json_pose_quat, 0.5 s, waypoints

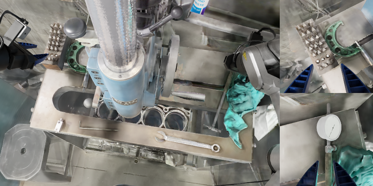R 569 -299 66, 31 -5 -95, -22 -98 -2, 26. L 494 391 146, 55 -30 -78, -47 -88 0, 50. Camera 164 -10 878, 31 5 -95, 16 -99 0
{"right": {"position": [0.569, -0.299, 0.066], "rotation": [0.007, 0.981, -0.109, 0.158], "gripper": 0.026}, "left": {"position": [0.494, 0.391, 0.146], "rotation": [0.082, 0.914, -0.230, 0.324], "gripper": 0.050}}

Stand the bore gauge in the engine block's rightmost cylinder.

{"right": {"position": [0.577, -0.306, 0.065], "rotation": [0.019, 0.980, -0.121, 0.154]}, "left": {"gripper": 0.051}}
